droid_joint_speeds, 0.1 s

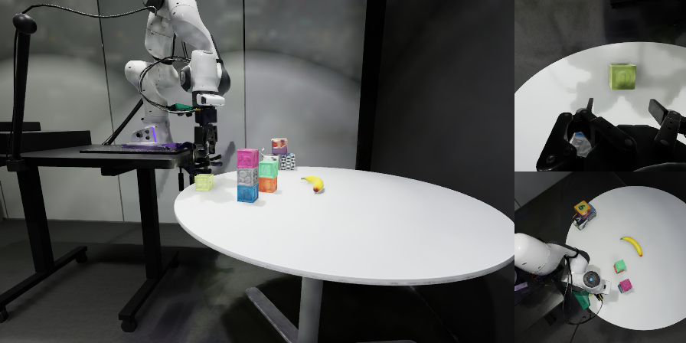R joints -35 28 -11 -131 10 157 -46, 356 -383 126, -1 -1 -100, 13 99 -1, 84. Camera 582 -1221 245, -6 98 -20, 100 6 0

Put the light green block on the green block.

[-0.12, 0.31, 0.13, 0.11, 0.00, 0.21, -0.03, 0.00]
